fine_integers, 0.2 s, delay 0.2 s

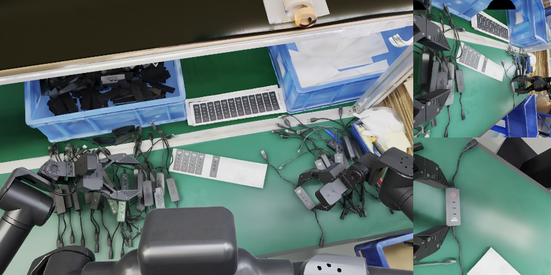R 233 -365 11, -13 30 -95, 84 54 6, 75. L 288 161 98, 10 -78 -62, -99 -9 -5, 78. Camera 49 -32 1151, 32 -1 -95, -3 -100 0
23333,-36515,1085,-13573,-25290,-2976,7543,28834,16065,9775,17596,-16494,9095,7832

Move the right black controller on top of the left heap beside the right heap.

23333,-36515,1085,-13571,-25300,-2989,9026,28828,16065,9776,17617,-16480,9105,7738
